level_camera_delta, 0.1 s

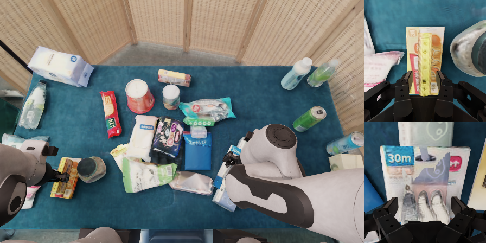R 224 785 129, -3 100 -8, 89 -1 -46, 85. L -422 776 99, -1 100 0, 100 1 -9, 40. Camera 851, 2 93 38, 100 -2 0

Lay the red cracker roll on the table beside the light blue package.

R501500501500500500501 L501499500500500499501
